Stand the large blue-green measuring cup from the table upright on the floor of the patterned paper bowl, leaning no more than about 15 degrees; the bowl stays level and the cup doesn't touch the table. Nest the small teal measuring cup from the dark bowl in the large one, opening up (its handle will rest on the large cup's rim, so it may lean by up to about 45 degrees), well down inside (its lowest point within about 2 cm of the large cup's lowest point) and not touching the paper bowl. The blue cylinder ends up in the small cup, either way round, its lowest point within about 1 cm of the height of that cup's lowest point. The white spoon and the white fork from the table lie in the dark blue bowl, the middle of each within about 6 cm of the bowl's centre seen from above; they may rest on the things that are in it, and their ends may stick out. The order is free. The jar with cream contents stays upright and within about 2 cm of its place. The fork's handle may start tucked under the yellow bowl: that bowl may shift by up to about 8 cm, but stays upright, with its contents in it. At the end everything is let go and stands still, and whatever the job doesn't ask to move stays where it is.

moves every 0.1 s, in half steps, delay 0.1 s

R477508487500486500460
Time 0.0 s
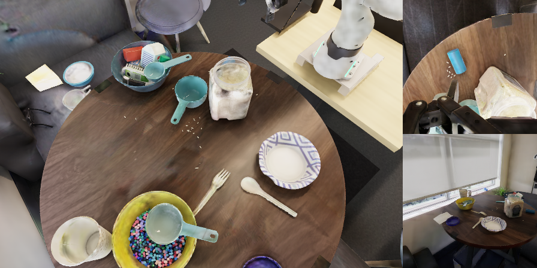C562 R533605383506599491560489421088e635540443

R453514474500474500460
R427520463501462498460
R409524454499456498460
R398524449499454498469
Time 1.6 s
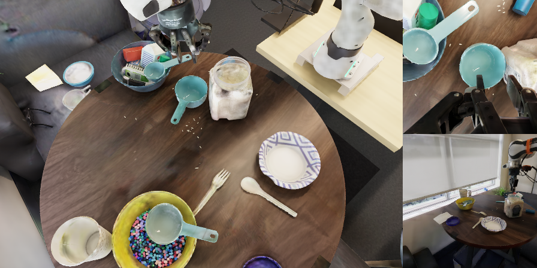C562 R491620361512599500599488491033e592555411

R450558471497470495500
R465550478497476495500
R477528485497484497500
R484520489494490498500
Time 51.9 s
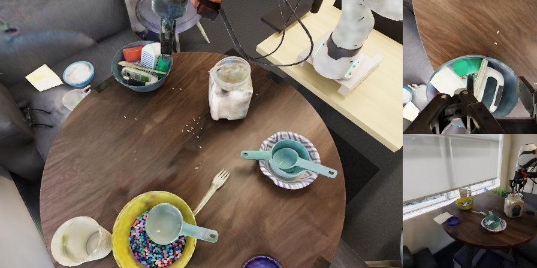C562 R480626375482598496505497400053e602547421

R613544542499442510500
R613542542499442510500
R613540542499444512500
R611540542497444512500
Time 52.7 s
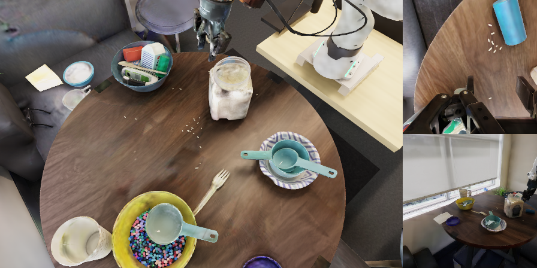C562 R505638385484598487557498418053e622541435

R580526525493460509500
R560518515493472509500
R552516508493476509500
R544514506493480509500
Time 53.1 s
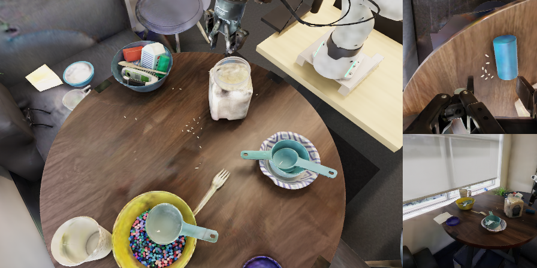C562 R515642389486598484571499430053e629540441

R540514505494480507500
R538512505494482507500
R534512503494484507500
R532510503494486507500
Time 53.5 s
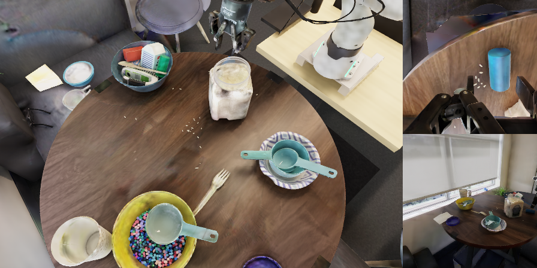C562 R519643390487598483577499436053e632540443

R532510503494486507500
R530510504494486507500
R524508503494490507500
R518506501494492507500
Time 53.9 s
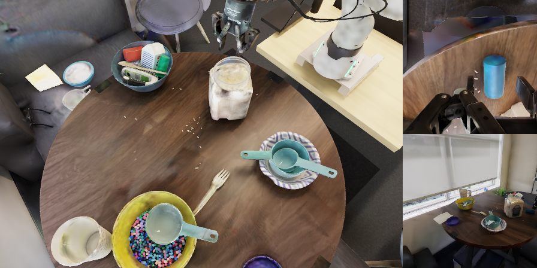C562 R521644391487598482580499441053e633541445

R515504498494494507500
R513504497494496507500
R513504497494496507500
R511504497494496507500
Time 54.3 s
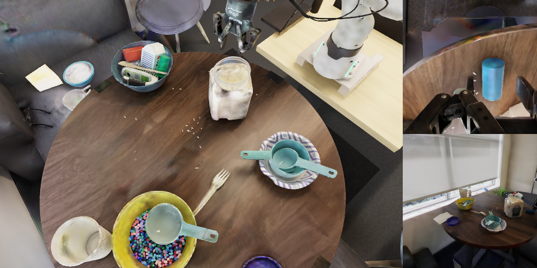C562 R522645391487597481581499442053e634541446

R513504497495498505500
R511500499
R506498500
hold
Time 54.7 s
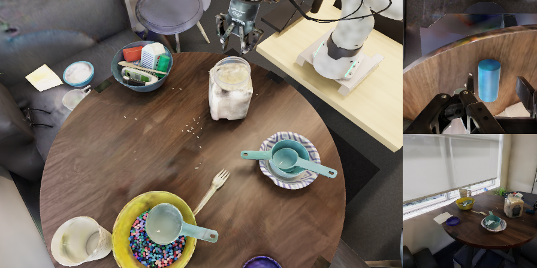C562 R524645391486597479582500443053e636541448

hold
R496502501
R496502501
R496502501
R496502501
R496502501
R496502501
R496502501
R490516499502494501500
R486528498504492501500
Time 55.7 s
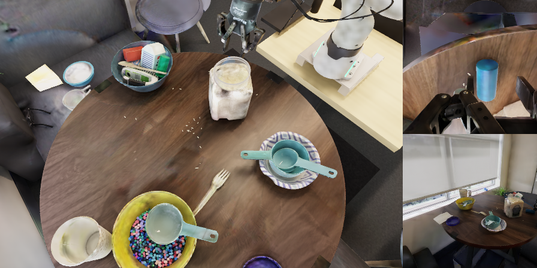C562 R524645391485596478582500443053e636541448

R484534498502490501500
R487534496502492499500
R491530495
R493524494
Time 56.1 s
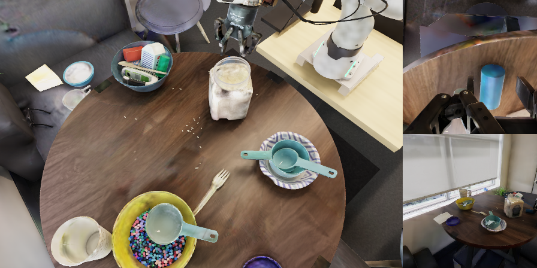C562 R523650391486597479585501447053e633541447

R494518492
R494518490
R496518491
R498514491
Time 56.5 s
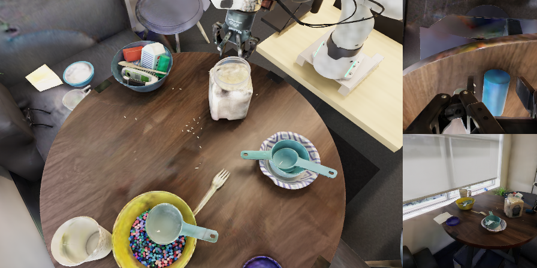C562 R522653391486597480585502447053e631541445

R500510492
R502504494
R502502494
R502500494
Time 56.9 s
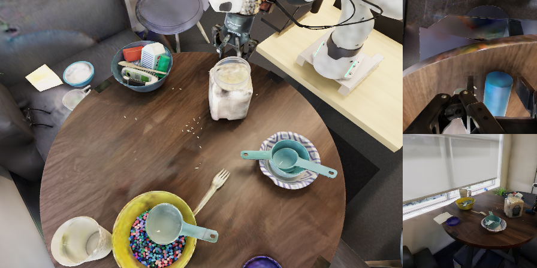C562 R521654391486597481585502448053e629540444

R502500492
R502500494
R501500496498500499460
R502500499498500499460
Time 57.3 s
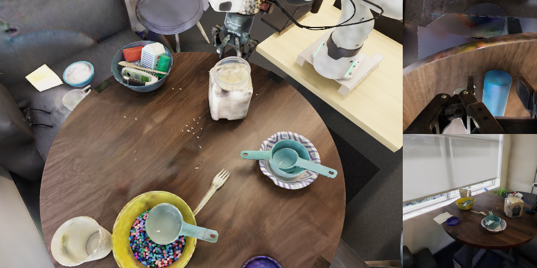C562 R522654390486597479585501447051e629540444

R502500501500500500460
R502500501500500500462
R502500501500500500471
R502500501500500500471
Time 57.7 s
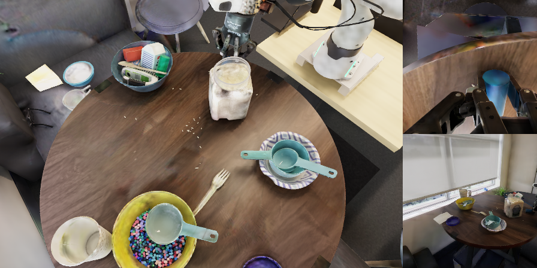C562 R522654390486597479585500447030e630540444

R502500501500500500471
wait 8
R518466501
R534430503502498501490
R554412492510490503490
R567406484517484505490
R575422471525478507490
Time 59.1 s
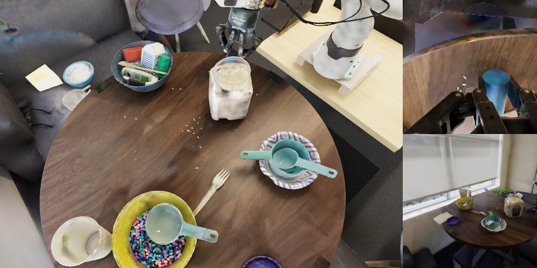C562 R525648388487597479587501451030e634541447

R577444463531474507490
R573464460535472508490
R570474457537470508490
R565476452539470509490
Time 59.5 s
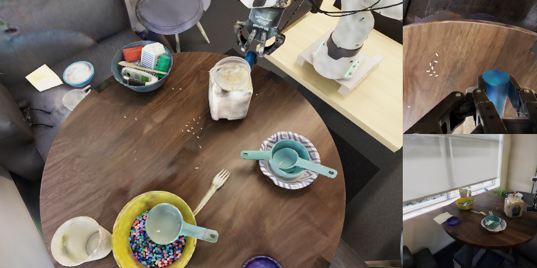C562 R537640380486598489594510467030e642542450

R564474451539468509490
R553468446541468509490
R542462441542468512490
R527460435542466512490
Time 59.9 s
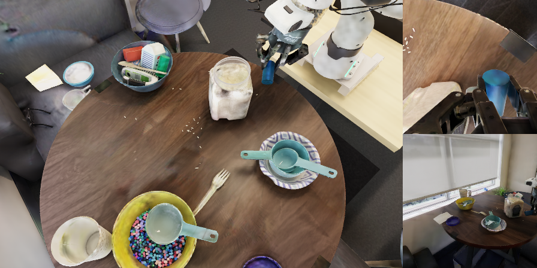C562 R548639371483598503598518489030e643542448

R514462427542466512490
R502466419543466510490
R491470414545466511490
R480470409545464511490
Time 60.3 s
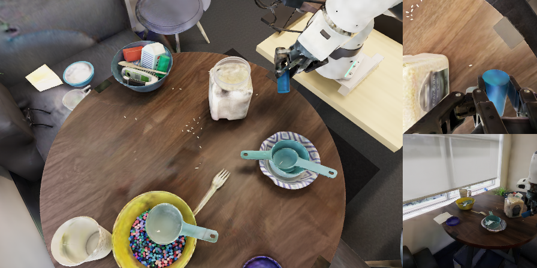C562 R555635361475595516596524512030e641541443

R473472405545464511490
R464472400543464508490
R458470399543464508490
R452470397543466510490
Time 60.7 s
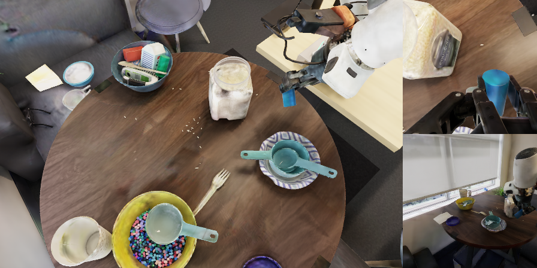C562 R554632348465590528590524536030e633540431

R450470397541466509490
R448472396539468509490
R448472396539468509490
R448472396539468511490
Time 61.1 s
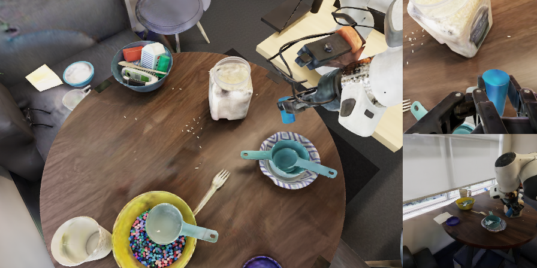C562 R550629335455582535580519558030e625542418

R450474399539470511490
R460478422529480508490
R468486429527480508490
R472488436525480507490
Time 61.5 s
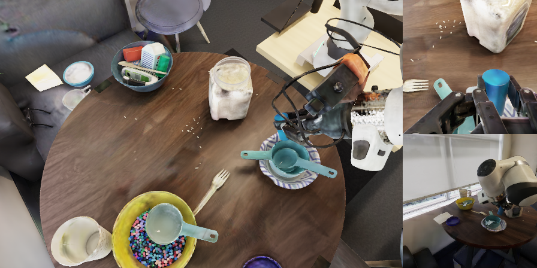C562 R545628324446575539569512572030e619546407

R476488439524480509490
R481488455519488507490
R490496468515492506490
R493500479512496508490
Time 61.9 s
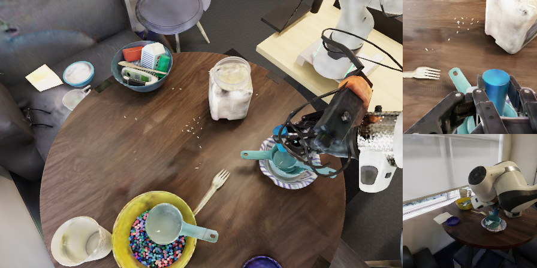C562 R544628315440569540559504581030e616550399

R496502484512496508490
R497502487510496507490
R499502487510496507490
R499500489509496507490
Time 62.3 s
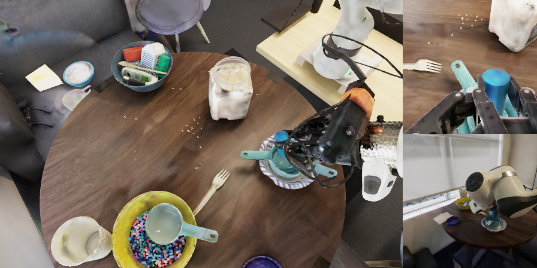C562 R545631313438567540555501583030e616551397

R498500491509496507490
R498500493508498508490
R495496496506500508490
R492492500506502508490
